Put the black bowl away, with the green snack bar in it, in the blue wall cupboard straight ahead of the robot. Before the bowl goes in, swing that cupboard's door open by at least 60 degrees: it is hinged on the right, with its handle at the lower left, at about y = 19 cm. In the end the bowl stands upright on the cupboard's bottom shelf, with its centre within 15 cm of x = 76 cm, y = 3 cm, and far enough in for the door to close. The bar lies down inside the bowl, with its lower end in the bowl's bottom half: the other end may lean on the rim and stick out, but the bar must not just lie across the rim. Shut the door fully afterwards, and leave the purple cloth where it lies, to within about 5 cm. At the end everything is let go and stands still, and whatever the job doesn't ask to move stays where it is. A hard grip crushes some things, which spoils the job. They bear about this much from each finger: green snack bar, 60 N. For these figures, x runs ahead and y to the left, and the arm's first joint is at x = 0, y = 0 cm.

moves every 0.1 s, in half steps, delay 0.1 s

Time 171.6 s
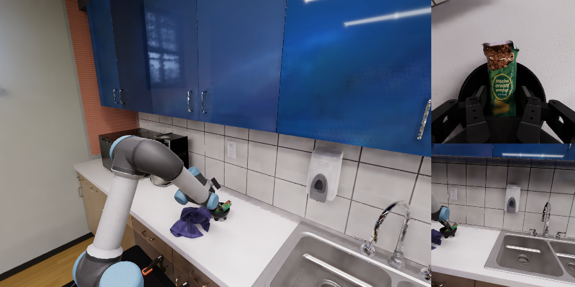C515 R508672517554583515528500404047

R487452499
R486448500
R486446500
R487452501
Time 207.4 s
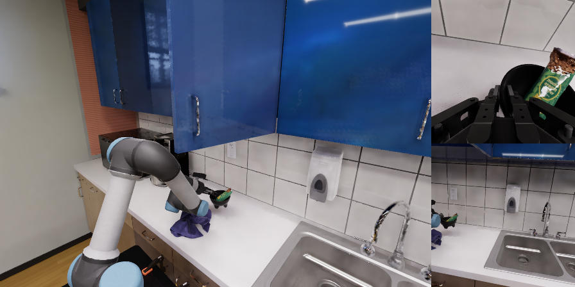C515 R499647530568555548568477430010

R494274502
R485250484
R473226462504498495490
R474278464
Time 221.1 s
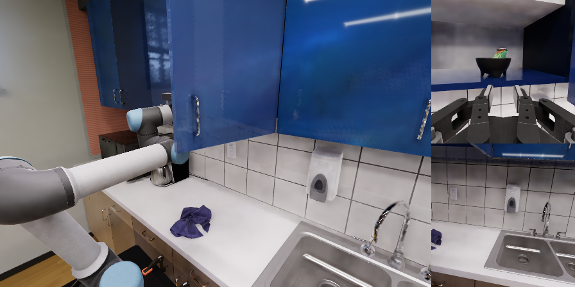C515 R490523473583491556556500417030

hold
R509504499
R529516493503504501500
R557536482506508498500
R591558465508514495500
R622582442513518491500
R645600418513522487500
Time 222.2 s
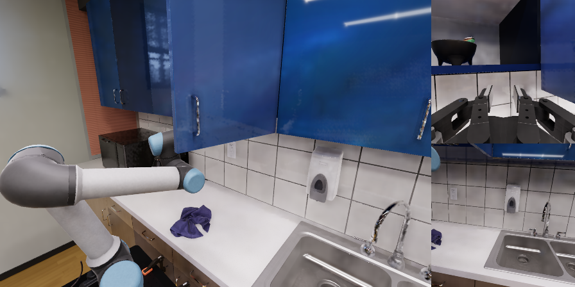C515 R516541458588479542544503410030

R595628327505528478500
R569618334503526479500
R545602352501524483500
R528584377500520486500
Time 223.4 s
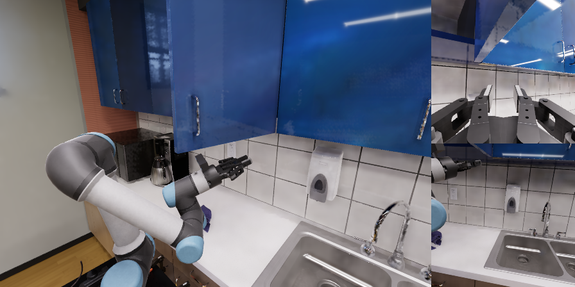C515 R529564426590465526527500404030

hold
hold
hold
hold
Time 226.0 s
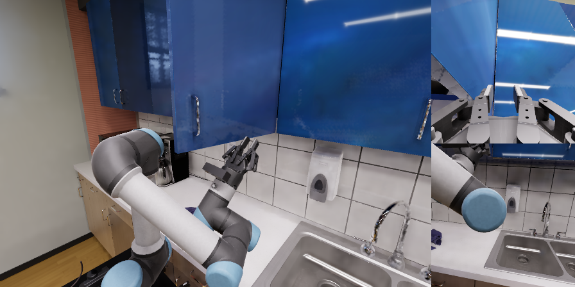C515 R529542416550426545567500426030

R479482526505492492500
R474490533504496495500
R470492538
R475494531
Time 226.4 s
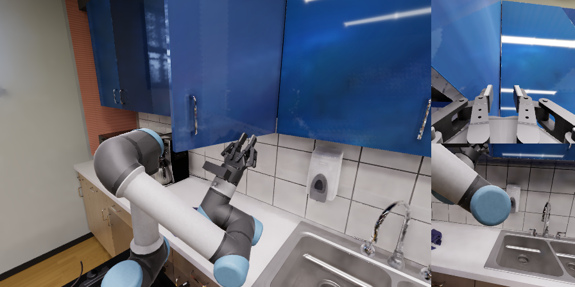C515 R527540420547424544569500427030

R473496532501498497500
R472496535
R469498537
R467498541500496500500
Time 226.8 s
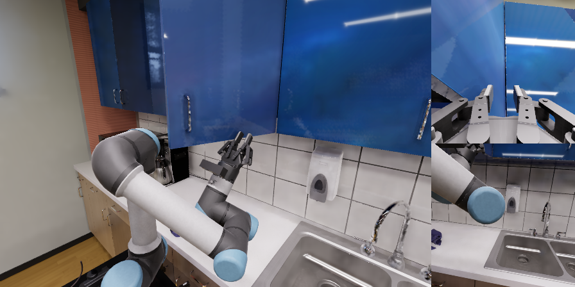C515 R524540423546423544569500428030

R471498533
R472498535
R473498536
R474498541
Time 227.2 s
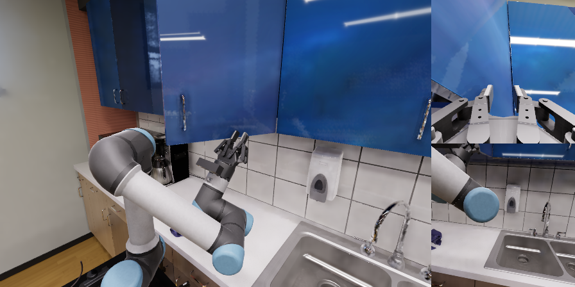C515 R521540427546424545570501429030

R473496543
R478496536
R479496537
R479498537499498498500
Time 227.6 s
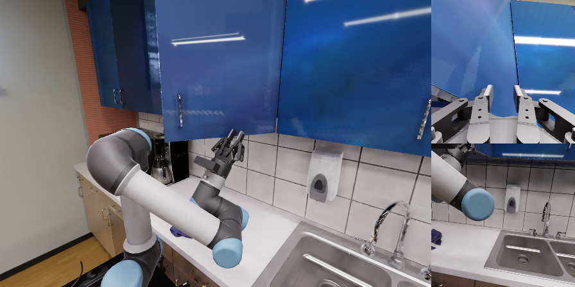C515 R519540431546424545570501429030

R478498543
R477498546
R482500538
R485500539500496500500
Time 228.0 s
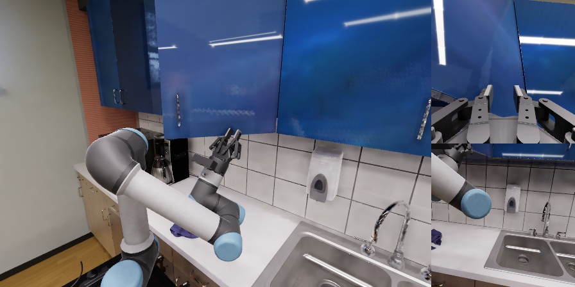C515 R517540436546424546571500429030

R486500540
R488500544
R487498546
R489498538
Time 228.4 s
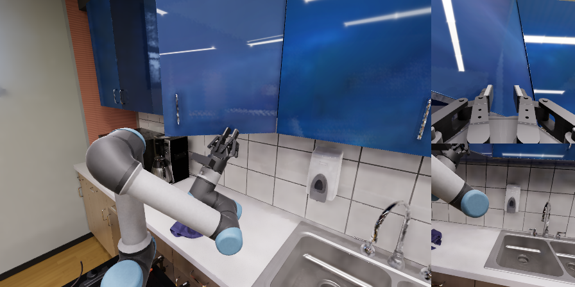C515 R515540441545424546571500430030

R490498540
R491498541
R493498545501498497500
R494498549
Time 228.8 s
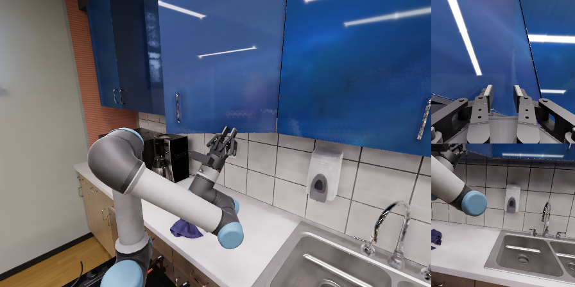C515 R514540446545424546572500430030

R494496542
R497496543
R497496543500498500500
R499496546
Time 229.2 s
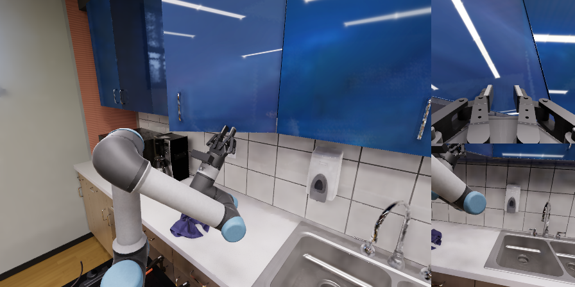C515 R514540450545423546572500431030

R498498549
R498498542
R501498542500496500500
R503498541
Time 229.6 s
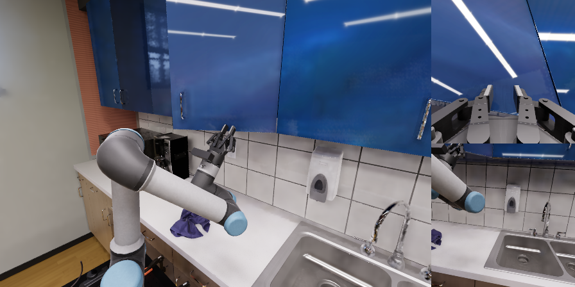C515 R514540455545424547572500431030

R505496544
R505496549
R504496540
R506498542
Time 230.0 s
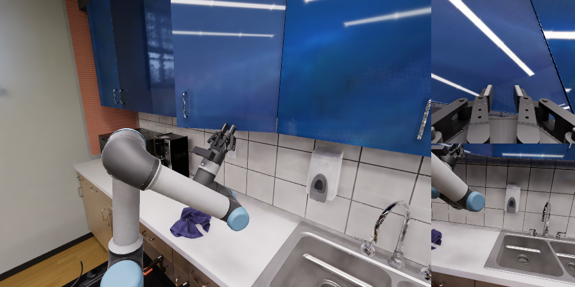C515 R515540461544424547573500432030

R507498541
R509498544501498497500
R510498546
R509498540
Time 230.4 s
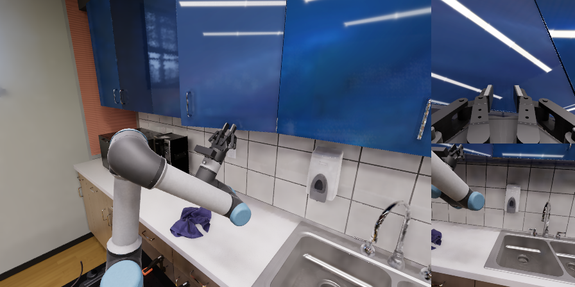C515 R516540466544424547574500432030

R511498538
R511496536
R511496536
R512496533500498500500
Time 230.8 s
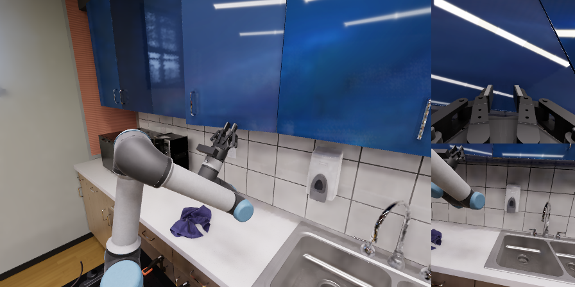C515 R518540470543423548574500432030

R511498531
R510498530
R509498525
R508498523
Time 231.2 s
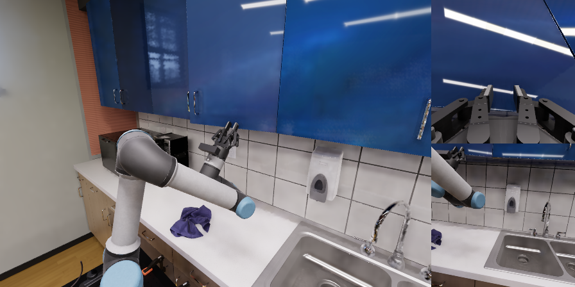C515 R519540473543424548574500433030

R509498521
R508498519
R506498517
R506498517
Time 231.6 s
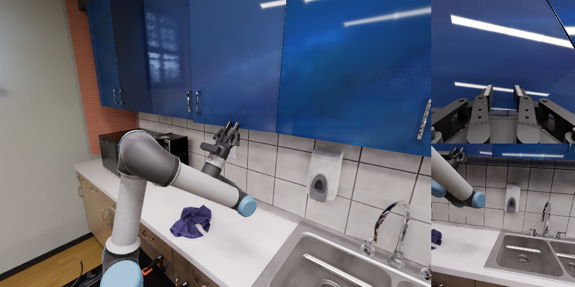C515 R520540475543424548574500433030

R505498516
R504496514
R504496514
R503496512500498500500
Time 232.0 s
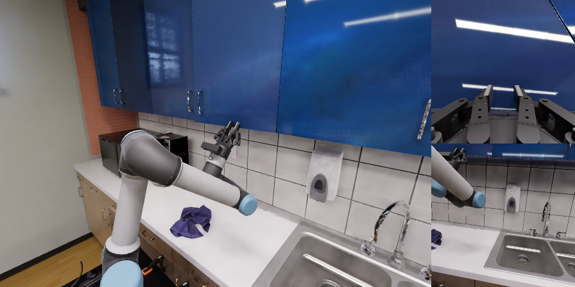C515 R521540476543424548574500433030

R505498511
R504498509
R504498509
R502498511
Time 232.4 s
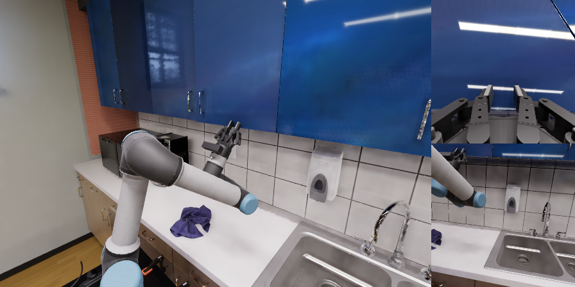C515 R522540477543424548575500433030

R502498511
R502498511
R502498511
R502498511
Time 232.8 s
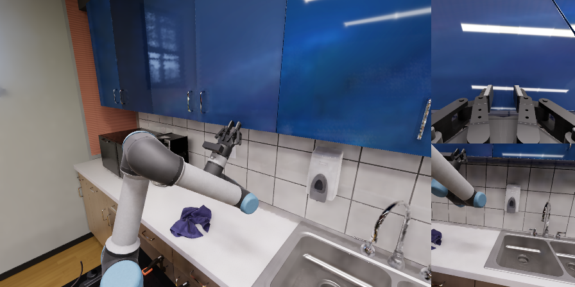C515 R522540478543424548575500433030

R502498511
R502498511
R501498509
R500498507
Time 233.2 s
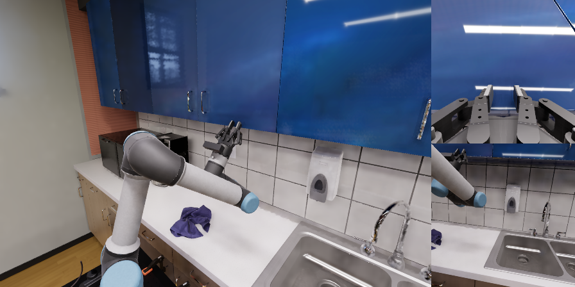C515 R523540479543424548575500434030

R500498504
R499498503
hold
hold
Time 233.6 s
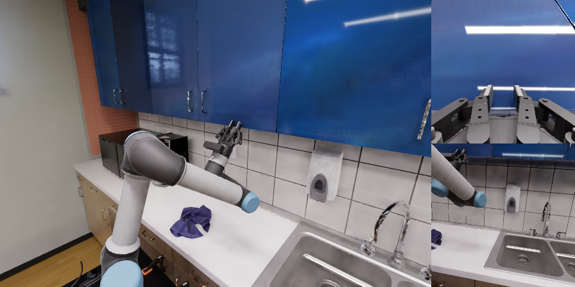C515 R523540480543424548575500434030

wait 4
R491506494497492502540
R486512490495484503540
R480516484492478505540
R478518481492476505540
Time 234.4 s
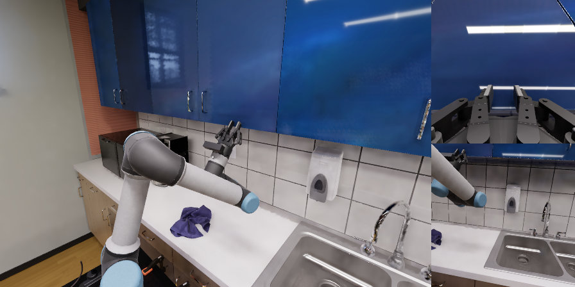C515 R522541479541425552578500438049

R478518481490476507540
R478518481490478507528
R479518483492480505515
R479516483492480505515
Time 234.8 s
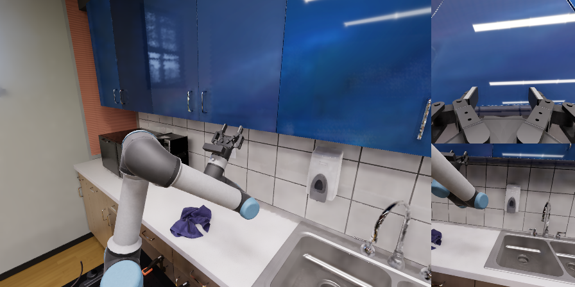C515 R519543477538428559584499446081

R482514483493482504506
R483514485493484504500
R486512485495488503500
R487510487494488502500
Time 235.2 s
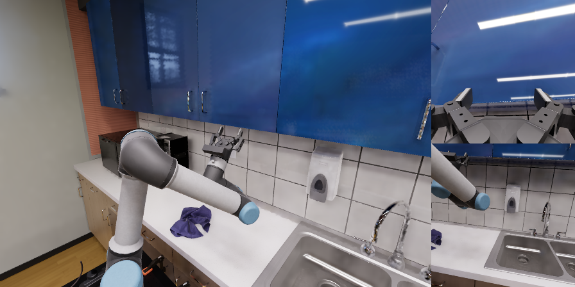C515 R518545476535430563587500451085

R488508489494490502500
R488508489494490502500
R489508490495490503500
R491508489497492502500
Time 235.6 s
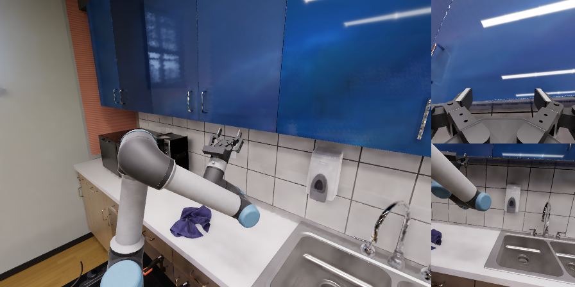C515 R516546475532432566589499455085

R491506489497492502500
R492506491497494502500
R492506491497494502500
R492506491498494501500
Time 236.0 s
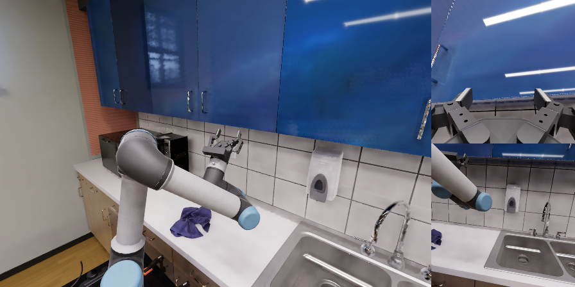C515 R516547474531434568591499458085

R493506493498494501500
R493506493498494501500
R493504493498494501500
R493504493497494502500
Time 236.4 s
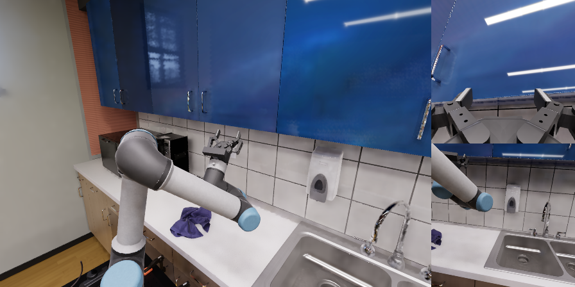C515 R515548474529434569592500461085

R492504491497494502500
R492504491497494502500
R492506491
R493504493
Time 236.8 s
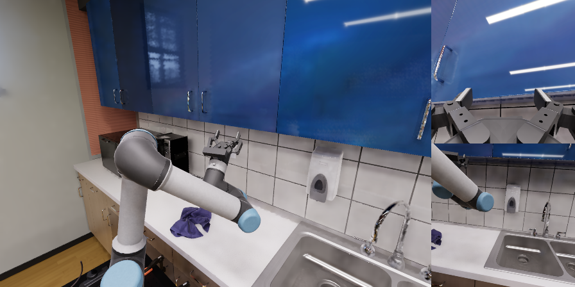C515 R514548473528435571593500463085

R494504494
R495502496
R498502497
hold
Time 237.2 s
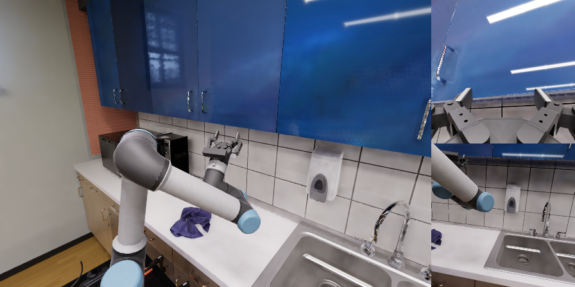C515 R514548473528436571593500464085

hold
hold
hold
hold
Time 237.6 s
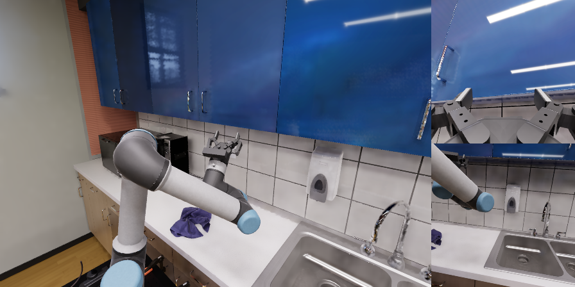C515 R514548473528436571593500463085

hold
hold
hold
hold
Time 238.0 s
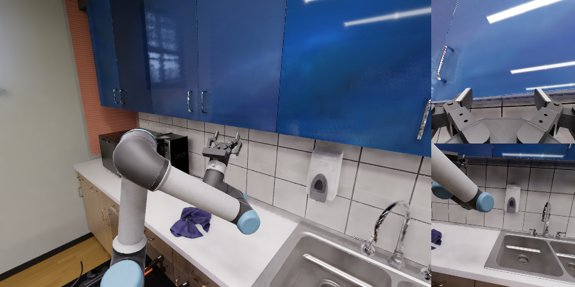C515 R514548472528436571593500463085

hold
hold
hold
hold
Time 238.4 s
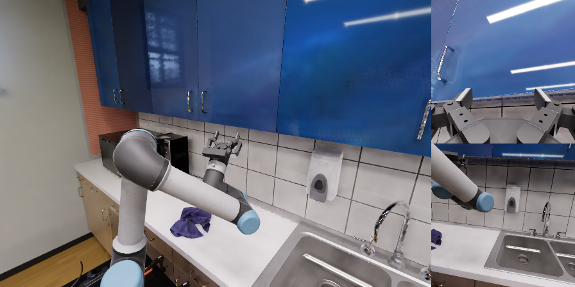C515 R514548472528436571593500463085

done
